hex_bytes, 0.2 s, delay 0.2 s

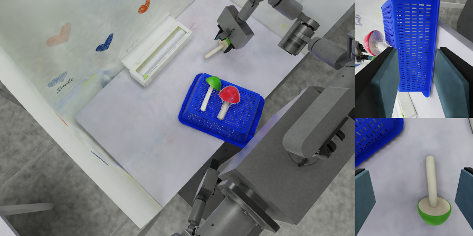R 198 1070 631, -30 94 -13, -50 -4 86, 65. L 146 1104 110, 37 42 83, -16 91 -39, 28. Camera 1234, 0 96 27, 100 0 0

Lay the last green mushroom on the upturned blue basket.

78B85C8027E57C97ED343800800800800800800A78
